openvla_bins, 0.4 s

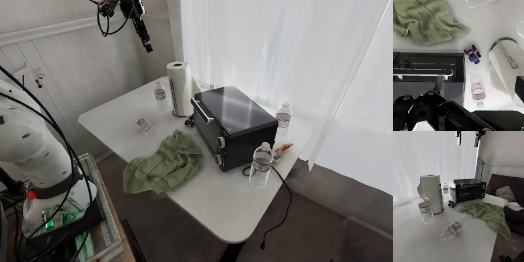R -186 -315 739, 22 74 63, -35 -54 76, 87. Camera 635, -7 -78 -62

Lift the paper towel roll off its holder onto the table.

156 85 174 141 151 174 255
